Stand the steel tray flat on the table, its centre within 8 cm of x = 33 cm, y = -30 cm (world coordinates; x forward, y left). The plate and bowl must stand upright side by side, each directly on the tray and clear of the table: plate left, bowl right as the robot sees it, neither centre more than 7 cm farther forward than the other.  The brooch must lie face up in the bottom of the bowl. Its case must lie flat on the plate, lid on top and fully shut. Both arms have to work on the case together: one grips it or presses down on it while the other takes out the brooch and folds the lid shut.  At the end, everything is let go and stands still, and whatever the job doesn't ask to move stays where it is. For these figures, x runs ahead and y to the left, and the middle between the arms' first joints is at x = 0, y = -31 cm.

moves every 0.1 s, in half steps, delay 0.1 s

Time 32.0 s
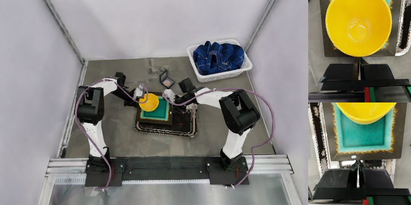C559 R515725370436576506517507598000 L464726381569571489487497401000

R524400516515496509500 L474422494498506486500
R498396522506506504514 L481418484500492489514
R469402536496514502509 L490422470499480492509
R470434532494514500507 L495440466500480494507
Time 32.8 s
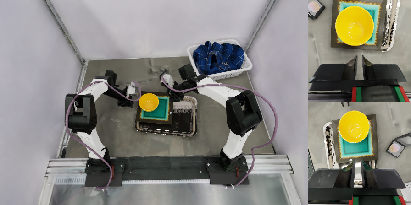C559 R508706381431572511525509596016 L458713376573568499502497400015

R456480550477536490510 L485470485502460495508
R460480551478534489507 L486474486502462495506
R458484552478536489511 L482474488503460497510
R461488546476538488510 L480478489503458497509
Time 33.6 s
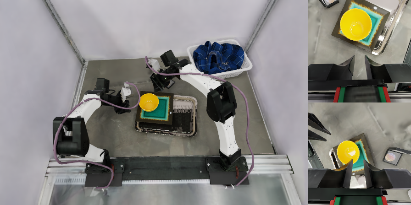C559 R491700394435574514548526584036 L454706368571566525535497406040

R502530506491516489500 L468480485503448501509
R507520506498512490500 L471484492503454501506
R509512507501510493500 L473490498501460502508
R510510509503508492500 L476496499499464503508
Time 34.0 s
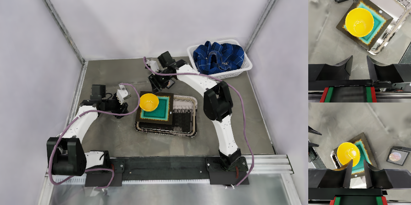C559 R490703394437576513552529580036 L452703364565565539553497415051

R510510509503506492500 L477498496501468502506
R507506512506506493500 L479496496503470501500
R507504512506506493500 L484498498503476501500
R507504512506506493500 L486496502503478503500
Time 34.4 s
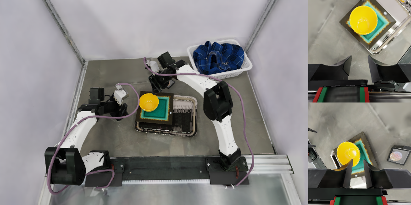C559 R490704393437577513552530580036 L449702362560566546563496423056

R507504512506506493500 L486498502503478503500
R507504512504506494500 L488500503503482503500
R506504510504506494500 L491500504503488503500
R506504510504504494500 L492502507505492502500
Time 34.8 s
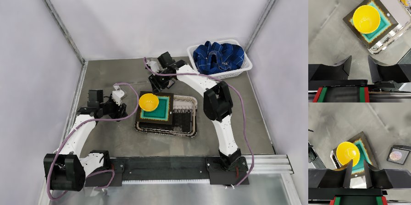C559 R490704394438577513553529580036 L448701361556566550569496427056

R506504508505504496500 L495504509503494503500
R504502509505502496500 L497504508503494503500
R504502509505502496500 L497504508505496502500
R504502509505502496500 L497504508505496502500
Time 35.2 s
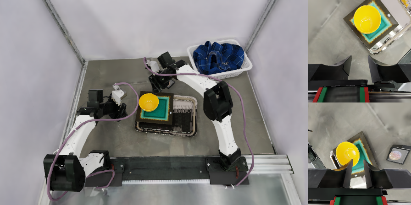C559 R490704394438577514553529580036 L448701361556566550569495428056

R504502509505502496500 L497502508506496504500
R503502507505502496500 L497502508506496504500
R503502507505502496500 L497502508505496502500
R503502507 L497502508505496502500
R503502507 L497502508505498502500
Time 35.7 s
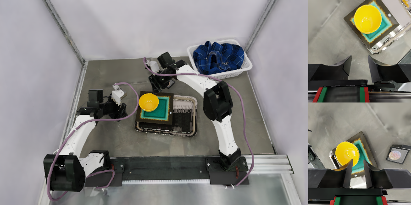C559 R491704394439578514554528580036 L448701361556566550570495428056

R503502507 L497502508505498502500
R502500506 L499502507505498502500
R502500504 L500502506505498502500
L500502506505498502500
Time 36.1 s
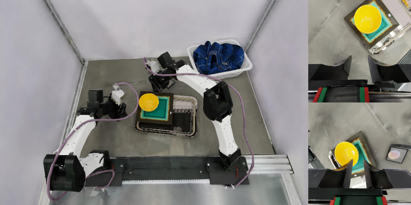C559 R491704394440578515555527579036 L448701361556566550570495428056

L499502507505498502500
L497502508505498502500
L497502508505498502500
L499502507505498502500
L499502507505498502500
L499502507505498502500
L499502507505498502500
L499502507505498502500
L499502507505498502500
R497506497 L499502507505498502500
R494512496 L499502507505498502500
R487526490 L499502507505498502500
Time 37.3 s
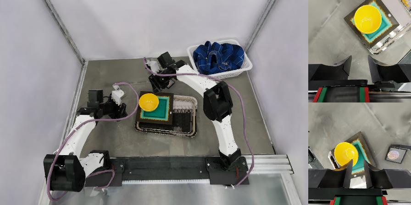C559 R491705395440578516555526579036 L448701362555566550570496429056

R483538485 L498500505
R483548485 L499498503
R485552489 L499498503
R488546496
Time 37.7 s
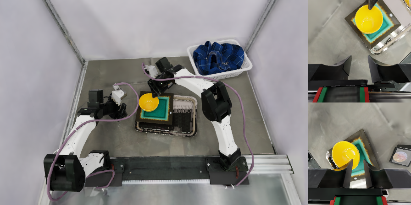C559 R489713391441579514553526580036 L447702362555566551570497429056

R487542501502506504500
R488534503502506504500
R488526503
R491516504
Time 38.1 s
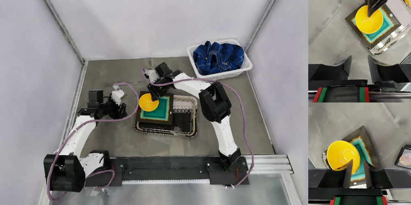C559 R488718390440578515554525580036 L447702362555566552570497429056

R495512504
R499510503
R500510500
R502512499
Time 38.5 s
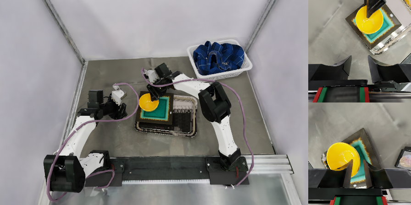C559 R487718391439578517554525581036 L447702362554566552570498429056

R502512499
R502512499496502500464
R502512499495502498464
R502512499496502500478
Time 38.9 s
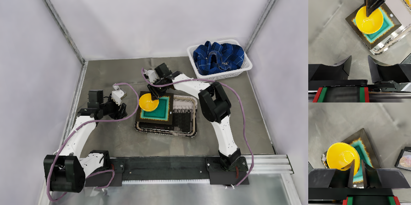C559 R486717391437576516553527580007 L447702362554566552570498429056

R508518499496502495494
R508518499496504495494
R509518501496504495494
R509518501496504495494
R509518501496504495494
R508510499496502495494
R509504501496504495494
R509482501496504495494
R509462501496504495494
R513440499496502495494
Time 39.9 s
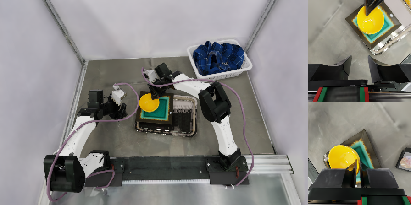C559 R487717390439578516554526580007 L447702362554566552570498429056

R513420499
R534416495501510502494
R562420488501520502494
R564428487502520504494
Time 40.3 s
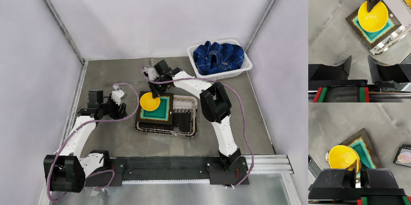C559 R490713389442580515556526579007 L447702362554566552570498429056

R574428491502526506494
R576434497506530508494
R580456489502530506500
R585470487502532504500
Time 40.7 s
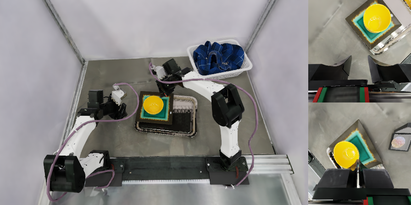C559 R502706385444580522565526572000 L447702362554566552570498429056

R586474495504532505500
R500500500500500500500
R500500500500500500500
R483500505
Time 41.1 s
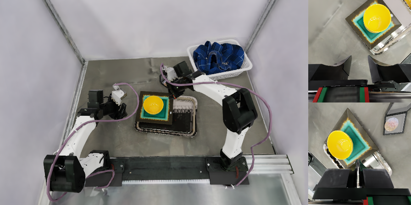C559 R508706385446580526570525567000 L447702362554566552570498429056

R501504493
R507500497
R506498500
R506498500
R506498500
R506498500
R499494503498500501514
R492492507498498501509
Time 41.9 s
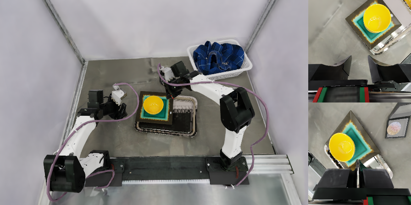C559 R507707384446580525569526567001 L447702362554566552570498429056

R474484515499494503528
R454476525502488504519
R446484522500486504527
R450498510498486505514
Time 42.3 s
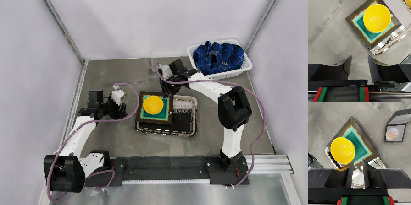C559 R502704388444578526567524570033 L447702362554566552570498429056

R467522492494488502509
R479540485494492500500
R483544485496494502500
R486546486
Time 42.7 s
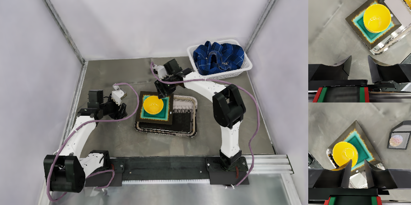C559 R499708387443579523565525572041 L447702362554566552570498429056

R487542490
R488534496
R488528498
R490526497
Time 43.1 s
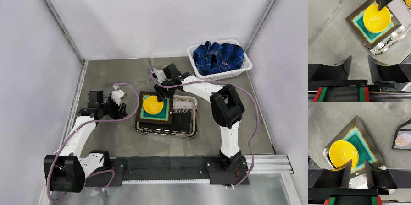C559 R498713386443579523564525573041 L447702362554566552570498429056

R490526496
R490524496
R491524495
R493524494
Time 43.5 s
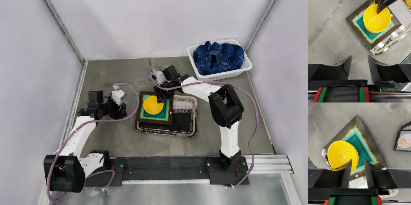C559 R497715386442579523563525573042 L447702362554566552570498429056

R494522496
R495516498
R495514498
R497510497
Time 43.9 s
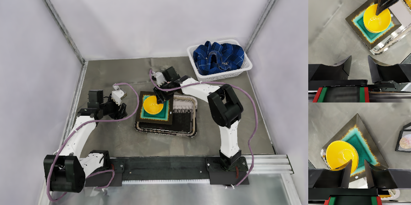C559 R497717385442578523563525574042 L447702362554566552570498429056

R497510497
R498510496
R498510496
R498510496
R498512496
R498510496
R498510496
R498508496
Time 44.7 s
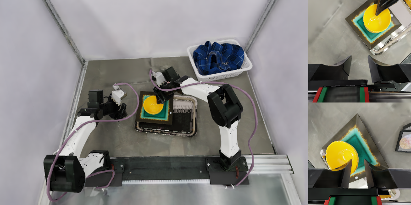C559 R497717386442578523563525574042 L447702362554566552570498429056

R498508494
R498508496
R498508496
R498506496
R498506496
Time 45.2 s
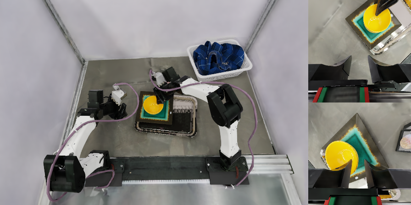C559 R497718386442579523563525573042 L447702362554566552570498429056

R498504496
R498504496
R498504496
R498504496
R498504496
R498504496
R498504496
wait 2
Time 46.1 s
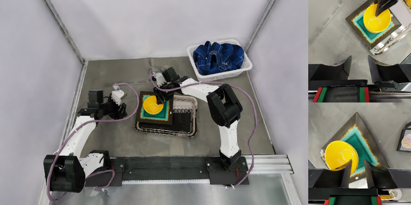C559 R497718385442579522563526573042 L447702362554566552570498429056

hold
hold
R498498501500500500460
R498498501500500500460
R500498500500500500473
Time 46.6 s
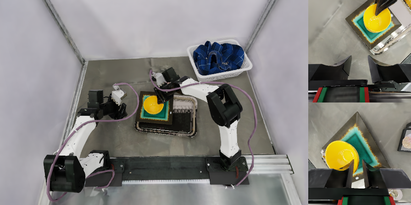C559 R495717385440577521562529573007 L447702362554566552570498429056

R508506503500502496494
R510506504502502495494
R510506504502502495494
R510506504502502495494
R510506504502502495494
R510500504502502495494
R510492504502502495494
R510472503502502495494
R510452503
R512432504
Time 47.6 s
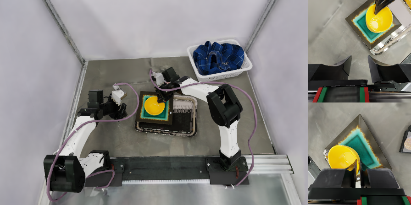C559 R495717384440578521563529572007 L447702362554566552570498429056

R512412504
R529406503504508500494
R549406504509514505494
R575418498509522505494
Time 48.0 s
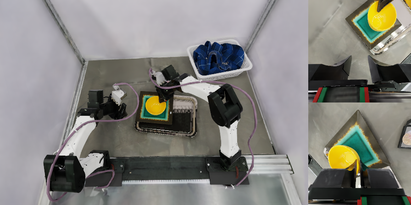C559 R498714383445581519565528571007 L447702362554566552570498429056

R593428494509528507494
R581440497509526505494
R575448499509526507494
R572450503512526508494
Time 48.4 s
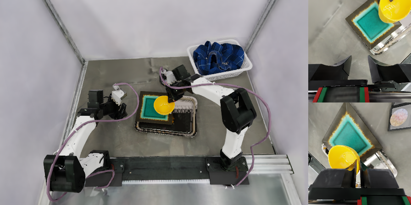C559 R513711381449582525574527562007 L447702362554566552570498429056

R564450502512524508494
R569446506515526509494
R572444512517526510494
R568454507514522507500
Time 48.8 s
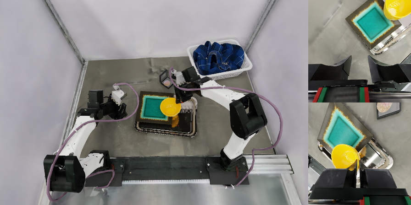C559 R523708379450580533580527554004 L447702362554566552570498429056

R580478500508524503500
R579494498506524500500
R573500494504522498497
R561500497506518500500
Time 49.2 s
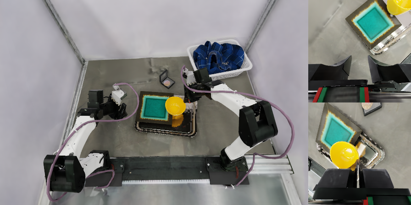C559 R535710376455581538586528543000 L447702362554566552570498429056

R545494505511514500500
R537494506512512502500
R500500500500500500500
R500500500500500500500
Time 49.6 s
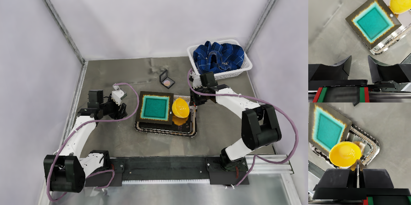C559 R541713375457581539588528538000 L447702362554566552570498429056

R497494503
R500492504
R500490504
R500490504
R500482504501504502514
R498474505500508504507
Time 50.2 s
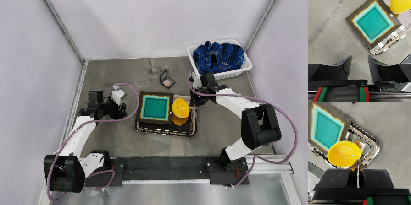C559 R540713374457582539588528539001 L447702362554566552570498429056

R496452506497520508513
R493428505494530511500
R481414506491540515515
R469402504492546516509
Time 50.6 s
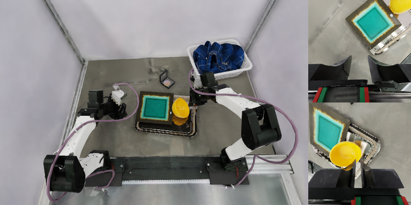C559 R540710375458582539590533528016 L447702362554566552570498429057

R451414496490548517511
R444432490488550518506
R458450491490540513500
R464456497492538512506
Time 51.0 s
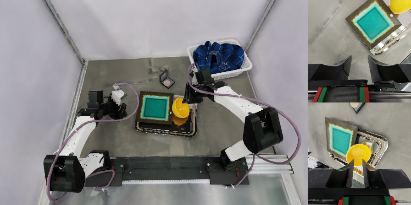C559 R530703373459581541591541510027 L447702362554566552570498429057

R471454503496536510506
R468452507497534510500
R470454506499530509500
R484460509500524506500
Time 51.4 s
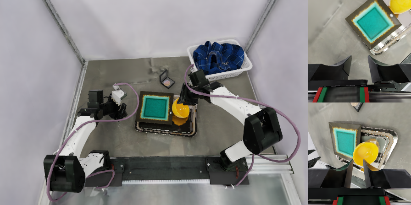C559 R525701371461582543589545496033 L447702362554566552570498429057

R491470510503518503500
R494478511503514501500
R491482510504510500500
R489486511504508500500
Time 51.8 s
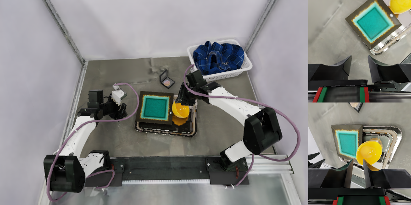C559 R523701371462582544588546490033 L447702362554566552570498429057

R493486514504508500500
R493490516506506500500
R493492516507506501500
R493490516507504501500
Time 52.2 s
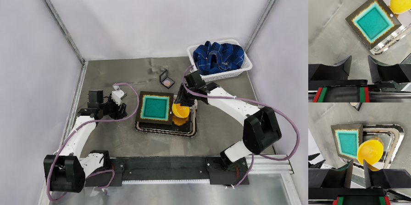C559 R522701371463582544588546489033 L447702362554566552570498429057

R495490515507504501500
R498492512506504500500
R500492511504504498500
R501492508
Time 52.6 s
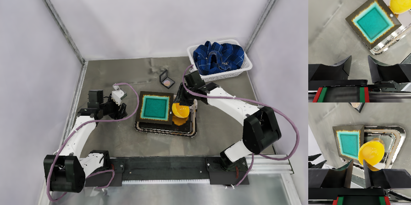C559 R521701372462581545588547489033 L447702362554566552570498429057

R501492508
R501490508
R501490508
R501490508
R502490510
R501490508
R501490508
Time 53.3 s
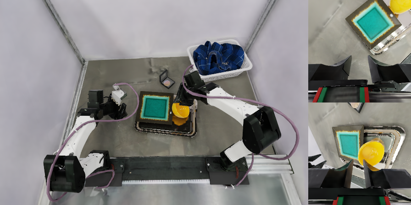C559 R521701372463581545588546488033 L447702362554566552570498429057

R500490506
R500490506
R500490506
R499490507
R499490507
R499490507
R498490505
R498490505
R498490505
R498490505
R498490505
R500490504
R500492504
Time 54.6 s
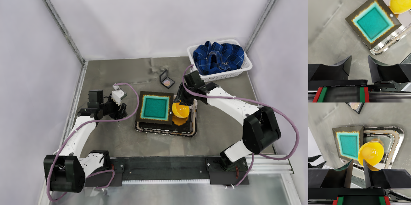C559 R522701372464581546588546488033 L447702362554566552570498429057

R499494503
R501494502
R501496502
R498498501
R496504502
R491514504
R484524504
R483530505
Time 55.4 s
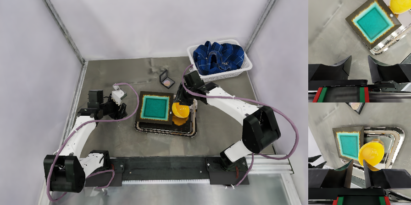C559 R521702373464581546588546488033 L447702362554566552570498429057

R484532504
R490530502
R492530501502502499496
R494528500
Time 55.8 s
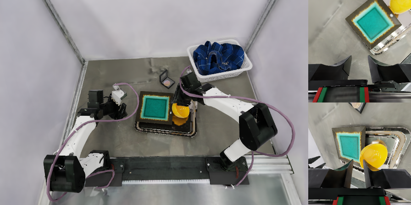C559 R518705374464581546588546489032 L447702362554566552570498429057

R493528499
R496526500
R497526499
R497524499
